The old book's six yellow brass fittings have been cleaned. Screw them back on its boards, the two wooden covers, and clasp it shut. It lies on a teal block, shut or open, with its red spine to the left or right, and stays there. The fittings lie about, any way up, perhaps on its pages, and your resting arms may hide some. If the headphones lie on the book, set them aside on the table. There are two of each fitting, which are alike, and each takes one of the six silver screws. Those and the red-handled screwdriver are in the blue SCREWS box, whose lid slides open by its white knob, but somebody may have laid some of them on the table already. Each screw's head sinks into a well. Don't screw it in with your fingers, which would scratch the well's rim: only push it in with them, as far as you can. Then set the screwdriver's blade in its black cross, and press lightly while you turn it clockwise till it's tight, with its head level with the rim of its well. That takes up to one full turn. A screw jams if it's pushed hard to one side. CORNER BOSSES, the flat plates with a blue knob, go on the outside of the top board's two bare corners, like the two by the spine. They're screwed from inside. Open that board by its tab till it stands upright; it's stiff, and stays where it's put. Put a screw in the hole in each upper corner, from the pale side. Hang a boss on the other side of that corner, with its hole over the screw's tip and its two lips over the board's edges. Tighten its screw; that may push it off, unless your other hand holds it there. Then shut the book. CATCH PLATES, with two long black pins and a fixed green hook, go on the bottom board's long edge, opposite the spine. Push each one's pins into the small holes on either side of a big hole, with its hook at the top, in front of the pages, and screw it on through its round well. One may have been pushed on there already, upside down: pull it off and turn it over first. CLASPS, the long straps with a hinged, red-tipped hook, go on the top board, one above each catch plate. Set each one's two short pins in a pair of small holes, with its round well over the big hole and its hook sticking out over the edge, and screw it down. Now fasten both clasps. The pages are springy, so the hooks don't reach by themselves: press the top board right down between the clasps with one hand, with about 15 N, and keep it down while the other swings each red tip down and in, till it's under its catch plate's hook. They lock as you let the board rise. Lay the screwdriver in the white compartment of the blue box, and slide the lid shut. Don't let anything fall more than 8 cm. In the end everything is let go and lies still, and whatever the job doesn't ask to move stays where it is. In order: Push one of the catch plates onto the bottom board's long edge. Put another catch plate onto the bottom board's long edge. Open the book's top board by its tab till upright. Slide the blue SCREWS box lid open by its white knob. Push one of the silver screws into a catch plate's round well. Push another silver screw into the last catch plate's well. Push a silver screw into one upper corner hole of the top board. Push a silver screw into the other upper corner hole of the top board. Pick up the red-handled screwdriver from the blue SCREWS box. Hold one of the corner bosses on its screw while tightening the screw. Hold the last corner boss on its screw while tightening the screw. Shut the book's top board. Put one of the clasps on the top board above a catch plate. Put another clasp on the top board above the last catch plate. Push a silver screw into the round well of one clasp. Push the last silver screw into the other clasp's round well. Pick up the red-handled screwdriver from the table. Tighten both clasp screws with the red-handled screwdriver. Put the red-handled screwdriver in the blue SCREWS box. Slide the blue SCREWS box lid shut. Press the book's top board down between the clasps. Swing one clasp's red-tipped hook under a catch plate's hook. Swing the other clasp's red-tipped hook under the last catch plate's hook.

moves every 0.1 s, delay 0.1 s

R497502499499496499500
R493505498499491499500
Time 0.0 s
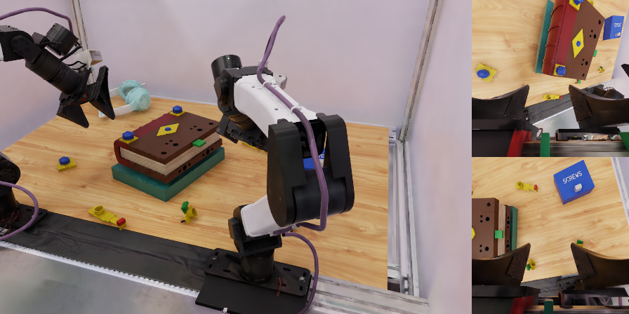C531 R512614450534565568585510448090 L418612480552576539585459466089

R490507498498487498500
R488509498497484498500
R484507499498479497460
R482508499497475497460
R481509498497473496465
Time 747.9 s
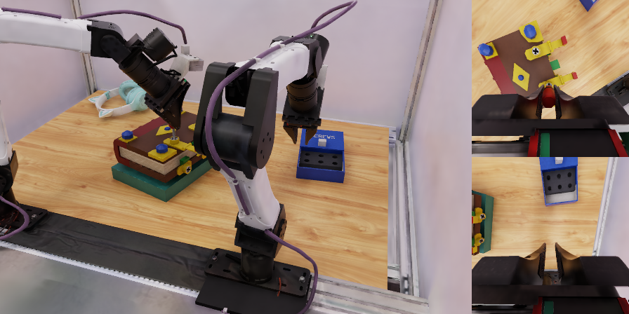C531 R538612454519581555595498470020 L466613475554577533552499415021

L503497496501533499490
L504496496502534499490
L504495496502534499490
L504495496502535499490
L500500500500500500490
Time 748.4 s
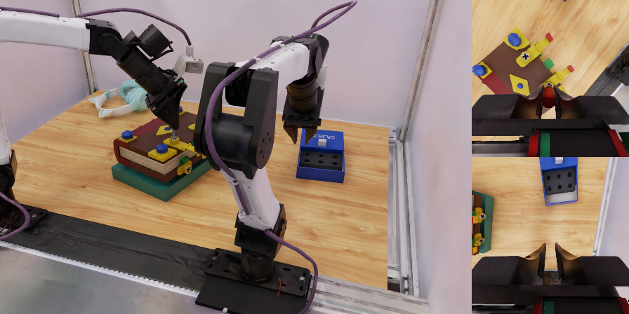C531 R538612454519581555595498470020 L466613474562577515527497404021

L500500500500500500490
hold
L499500502
hold
R493498505498501504500 L499501501502496500490
R485496511497501508500 L498503501502491500490
R479493515496502512500 L498491501502491500490
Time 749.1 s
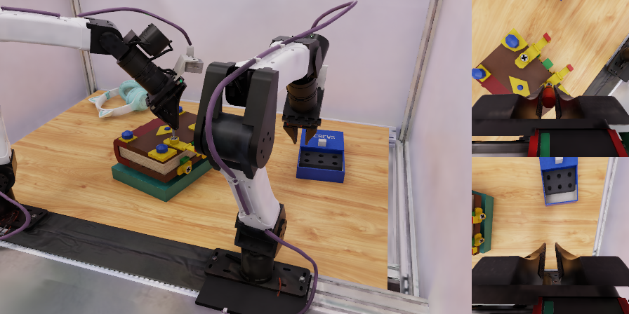C531 R537612455518583554595500469020 L466613474562577514527496404021

R475490518496503514500 L499479501502494500490
R470489519494506518500 L498473506508498496490
R465488522492508522500 L497468511515502492490
R461489524490509525500 L493467519521502488490
R459489523489510526500 L491464524525503485490
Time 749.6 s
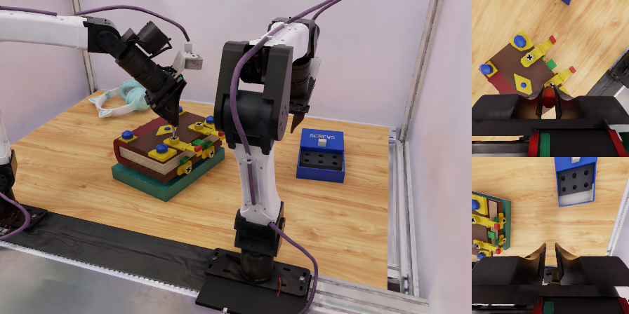C531 R528608465504588548593515465020 L465611477562575524531504405021

R458489521488510527500 L494463523526504482490
R458487520487510527500 L499462522526506481490
R458486520487510528500 L502466521526506481490
R457486519487510528500 L503466521527506481490
R455486518486510528500 L505466520527508480490
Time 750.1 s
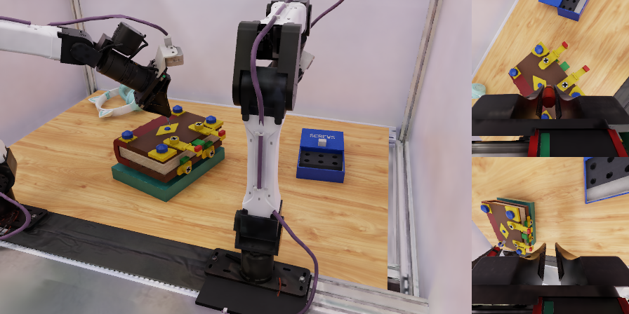C531 R516604477483591538581535453020 L461607483573557538528525408021

R454485518486509528500 L507465519527509479490
R454485519486509528500 L508463520528509478490
R454485519486509528500 L510462520528509478490
R452486518485509528500 L514464520528510479490
R451485519486509529500 L516464521528510479490
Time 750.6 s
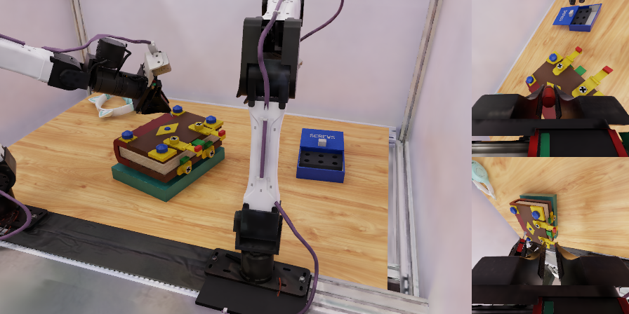C531 R503601488461587530564549440020 L460607491582534547529546416021

R462487511488507522500 L516465514522509482490
R463487512489507522500 L521470509516509487490
R464486515491506521500 L524472504510508490490
R466486515492505519500 L522474502507507492490
R467489514492505518500 L517474501505506493490
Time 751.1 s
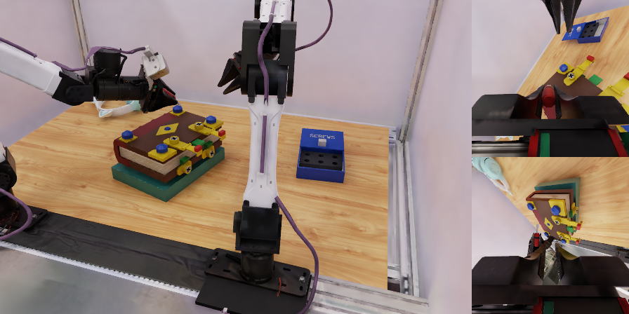C531 R490598495445580525547555431020 L464605496586519547530555422021

R470490513493504517500 L514469500505506492490
R473490512494504516500 L512467499505505492490
R475490511495503514500 L511469499505505492490
R478491509496503512500 L510471499504505493490
R482490507497502510500 L510472499504505493490
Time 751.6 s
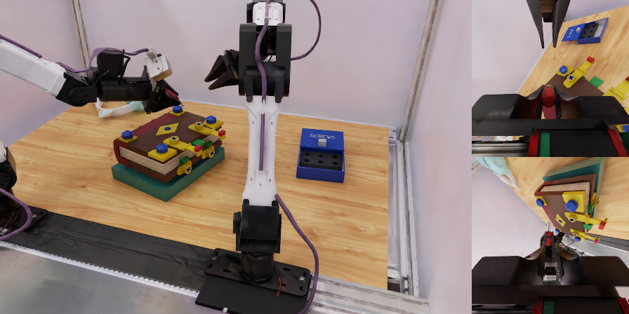C531 R483598499437574524537555425020 L465604497587518546530556422021

R485493504498501508500 L509475499504504494490
R487498501498501506500 L505483499503503496490
R488502500498500504500 L502493498
R488506497497500503500
R490503495498500503500
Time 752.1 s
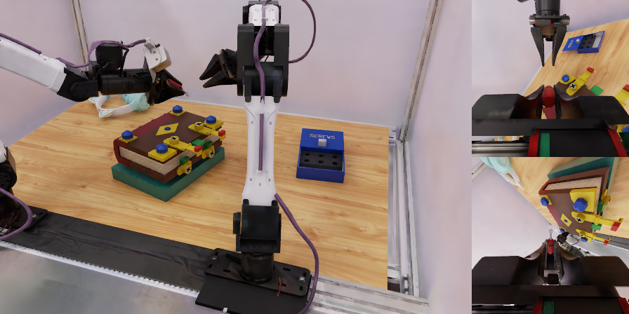C531 R480598502435571524533556424020 L468598496590511543530557423021

R493501495498500503500
R495496495
R495492496
R495492495
R495492495
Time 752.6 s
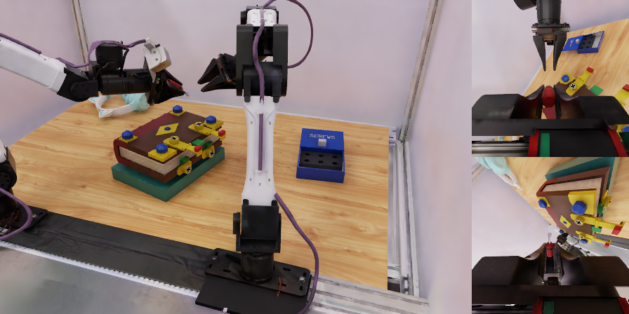C531 R479600502434572523532555423020 L468598496590511543529557423021

R496492494
R496492495
R497493495
R498495497
R499499498
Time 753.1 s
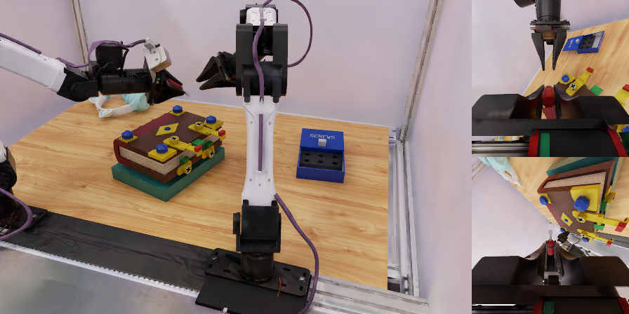C531 R478598501433570524532556424020 L468597496590511543530557423021

hold
R500502499 L499502500
R500502499 L500503500
R500502499 L500503500
R500502500
R500502500
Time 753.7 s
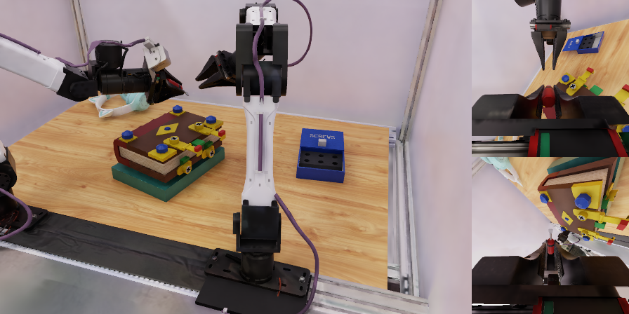C531 R478598500433570523532556423020 L468597496590511543530557423021

hold
hold
R501502501
R501502501
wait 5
R496503500
R492505500501500499500
R488507500501501498500
R487505502503501497500
R488500504505502497500
R490497505506502497500
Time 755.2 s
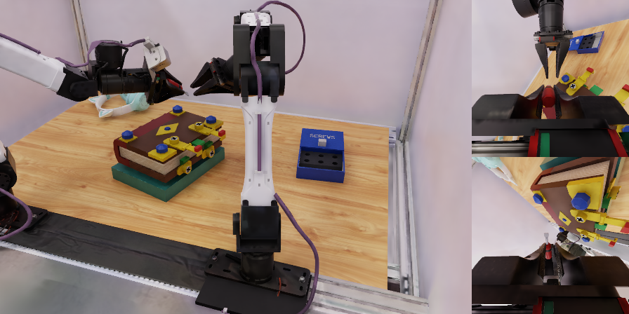C531 R473603499432571519532552421020 L468597496590511543530557423021

R495494505506502497500
R495495505506502497500
R496497505505502497500
R495498505505502497500
R494498504505502498500
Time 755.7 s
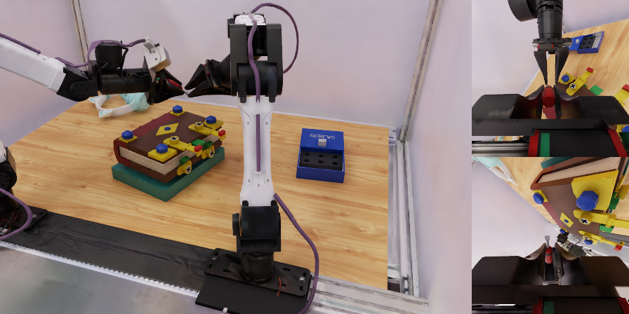C531 R470604499433571520532553422020 L468597496590511543530557423021

R494498504505502498500
R494498504505502498500
R496496505505502498500
R498495504505501498500
R501494504505502497500
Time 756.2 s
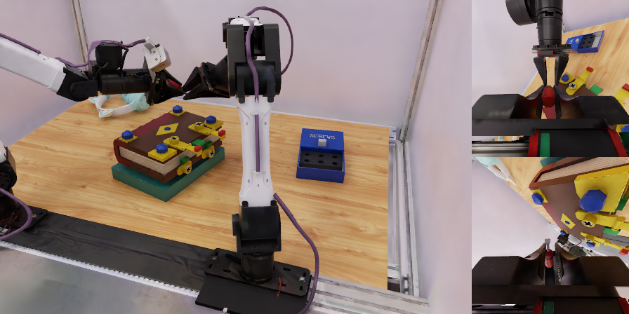C531 R467605499432571520532553421020 L468598496590512543529557423021

R503494504505502497500
R503493504505502497500
R502493503505501498500
R502493503505501498500
R501495502503501499500
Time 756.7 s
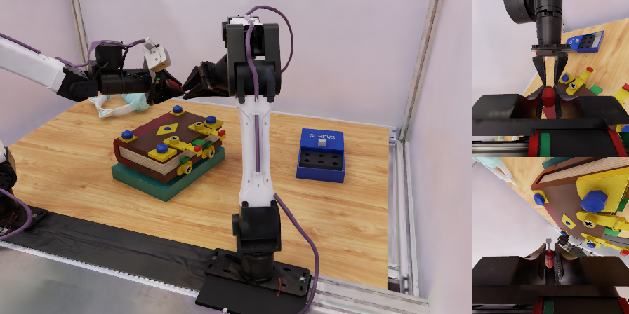C531 R468604500434571523532555423020 L468598496590512543529557423021

R501499502
R500502501
R500503500
R499503500
R500502500
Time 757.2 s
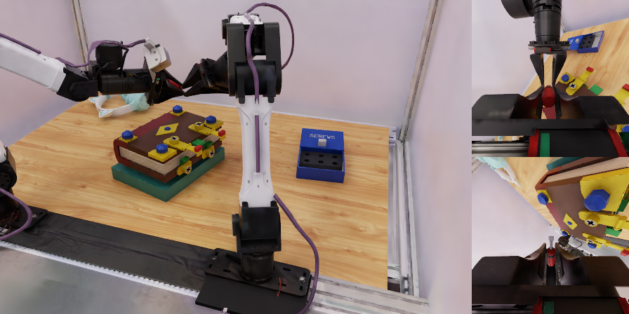C531 R468603500435571525532556423020 L468598496590511543529557423021

hold
hold
hold
R500501500500499500479
R500501500500499500479
R500501500500499500488
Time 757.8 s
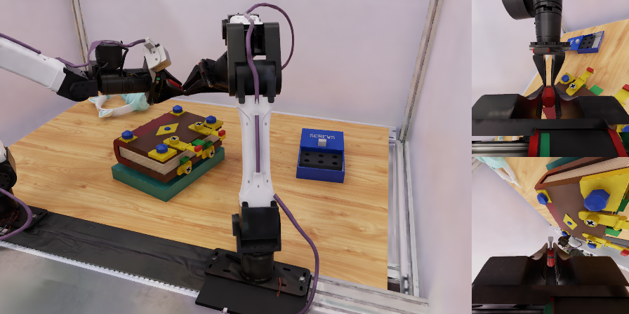C531 R468603500435571525532556423006 L468597496590511543530557423021

R500501500500500500495
R499501500500500500495
R500501500500500500495
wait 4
L500500500500500500515
L500501500499500500515
L500500500500500500514
hold
